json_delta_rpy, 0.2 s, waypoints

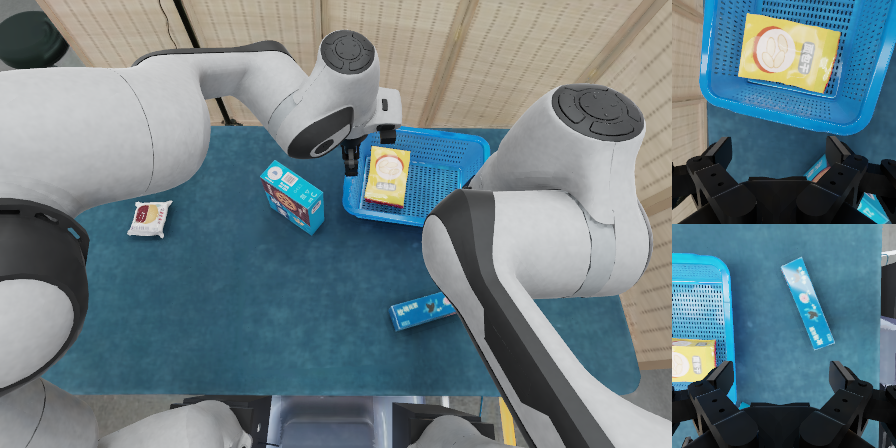R 352 -197 311, 3 0 -100, -100 7 -3, 85. L 583 -10 212, 22 -4 -97, -97 -9 -22, 85. Camera 135 -1 866, 39 2 -92, 6 -100 1

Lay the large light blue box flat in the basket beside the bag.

{"right": {"position": {"x": 42.4, "y": 68.4, "z": -25.4}, "rotation": {"roll": 0.3, "pitch": 1.6, "yaw": -6.6}}, "left": {"position": {"x": -11.4, "y": 83.3, "z": 4.4}, "rotation": {"roll": 1.5, "pitch": 1.6, "yaw": 5.6}}}
